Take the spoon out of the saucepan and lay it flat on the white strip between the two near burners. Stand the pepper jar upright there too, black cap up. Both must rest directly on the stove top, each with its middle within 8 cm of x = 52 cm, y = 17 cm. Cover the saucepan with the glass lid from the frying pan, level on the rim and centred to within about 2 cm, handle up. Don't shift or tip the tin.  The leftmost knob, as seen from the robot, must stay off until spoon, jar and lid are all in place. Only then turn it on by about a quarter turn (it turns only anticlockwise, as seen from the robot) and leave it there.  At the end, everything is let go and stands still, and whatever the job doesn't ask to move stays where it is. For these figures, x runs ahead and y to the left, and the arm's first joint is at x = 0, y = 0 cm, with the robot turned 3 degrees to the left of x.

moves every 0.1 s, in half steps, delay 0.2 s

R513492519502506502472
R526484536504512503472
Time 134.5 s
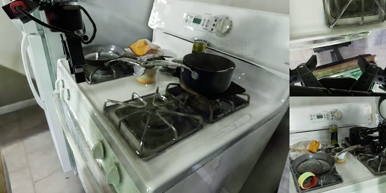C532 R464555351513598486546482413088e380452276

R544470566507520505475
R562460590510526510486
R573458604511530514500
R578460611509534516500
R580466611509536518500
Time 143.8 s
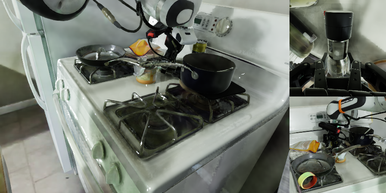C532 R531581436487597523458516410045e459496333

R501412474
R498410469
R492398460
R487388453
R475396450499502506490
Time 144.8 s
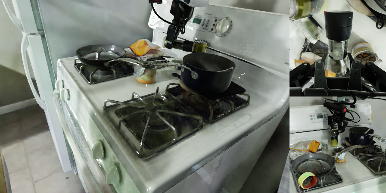C532 R530549426490597522458516410045e453480326

R430478454500514508490
R429482456501516506490
R422484452501518506490
R414484449501520506490
R405484443499522506490
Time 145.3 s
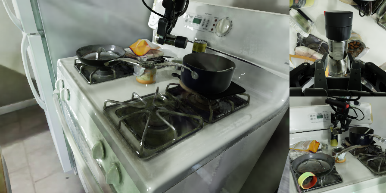C532 R521545419488597520453513413045e445470319

R400484438499524506490
R393488432499526506490
R389492429499528506490
R388496429499530504490
R388500429497530504490
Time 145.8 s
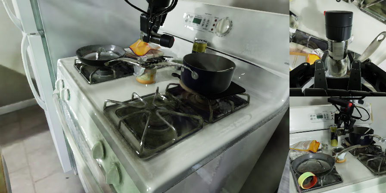C532 R506542410487597520443509418045e433460311

R385502431497530504490
R385504433497532504490
R388512435499532504490
R390522436499530504490
R396546437500528502490
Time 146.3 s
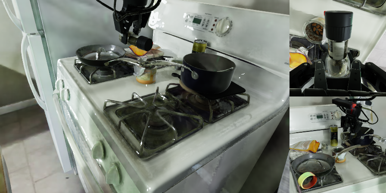C532 R489542399488598518430505428045e418452301

R402566438498526502490
R415596447500524502490
R426616453500522502490
R446620465500518500490
R460616476500514500490
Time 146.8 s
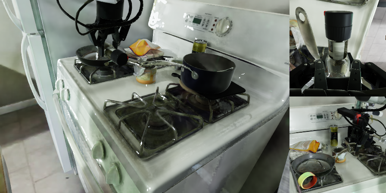C532 R473555389488598518422502438045e407449294

R474598489502510500490
R484586499502508500490
R491572506502506500490
R494562511
R494552511
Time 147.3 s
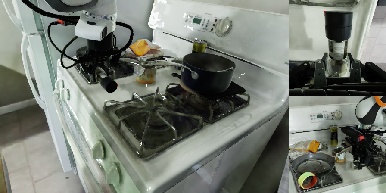C532 R469573385490598517419502441045e408450296

R493544513
R494536511
R492532511
R492522511
R492516511
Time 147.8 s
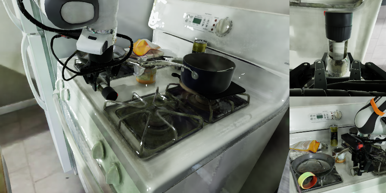C532 R469580385490598517419502442045e411450299

R492510511
R492508511
R492508511
R492508509
R493508507
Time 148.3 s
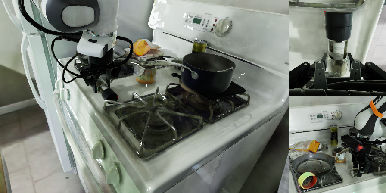C532 R469581385490598517418502442045e412451300

R497506504
hold
hold
hold
hold
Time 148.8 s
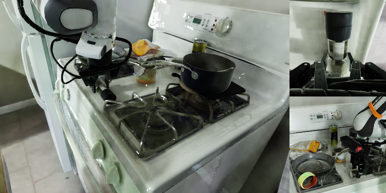C532 R468582387490598518418502443045e413451300

hold
hold
hold
R500498500500500502514
R498498500500500502514
R498498500500500502514
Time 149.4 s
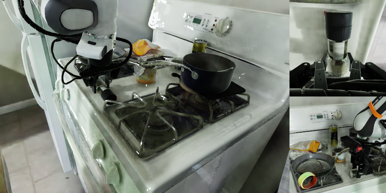C532 R468582386490598519418502443045e413451300

R498498500500500500507
hold
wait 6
R503498493509500508500
R507496487517502516500
R515496476526502525500
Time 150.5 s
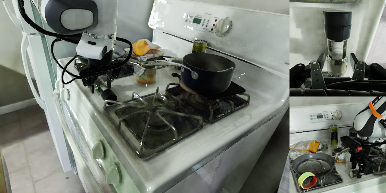C532 R468582387489597520418502443058e413451300

R519496463531502530500
R521496463533502531500
R519496467531500528500
R510500480521500518500
R504504491510498510500
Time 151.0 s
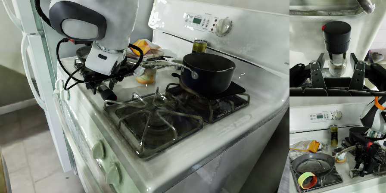C532 R471580382473588539417499445058e415451298

R498506500503498505500
R495508503
R497508504
R497510504
R497510504
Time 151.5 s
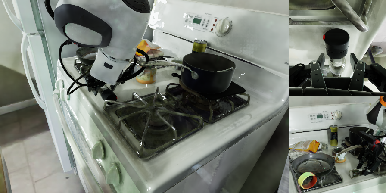C532 R472579381470585543417499444058e416451298

R500508502
R504504503
R506502503
R504500501
hold
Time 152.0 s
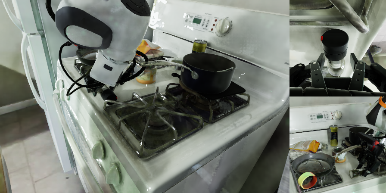C532 R471581381469585543417498444058e417451298

hold
hold
hold
R500498500500500500460
R500498498500500500460
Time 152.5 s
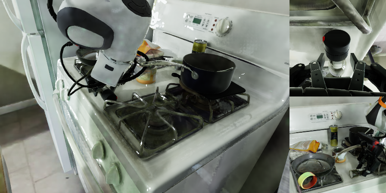C532 R472581381469585543417498444058e417451298

R500498498500500500460
R500498498500500500460
R498498500500500500460
R498498500500500500460
R498498500500500500460
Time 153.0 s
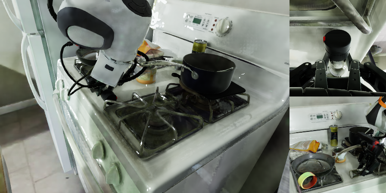C532 R472581381469585543417498444041e417451298

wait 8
R500480500496494491490
R500462500493488482490
R501458504490480469490
R500460510487478461490
R501468515486476457490
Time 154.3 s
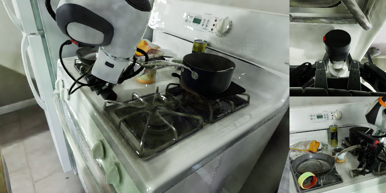C532 R472578381471587540421501439041e415451297

R500476512485476454490
R500484508485476452490
R501486504485478452490
R501484504487476453490
R501482506487476453490
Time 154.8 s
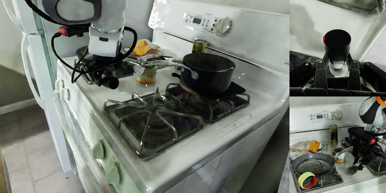C532 R472572386489595529435515425041e408449295

R503480507489476451490
R503480507489476451490
R503484507489476451490
R505486505489474453490
R507490505489474453490
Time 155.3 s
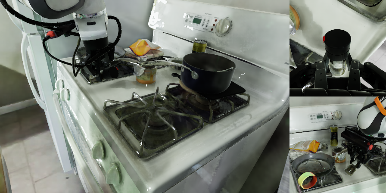C532 R472569389512597521456524413041e402449294

R507492505491474453490
R507494507491474453490
R505496507491474453490
R504496509491472453490
R502498509491472453490
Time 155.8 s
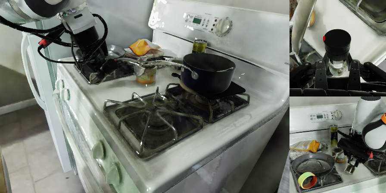C532 R472568391536592516479525405041e396450296

R500498510493472454490
R500498510492470456490
R498498510490470455490
R498498510490470455490
R498498510489470453490
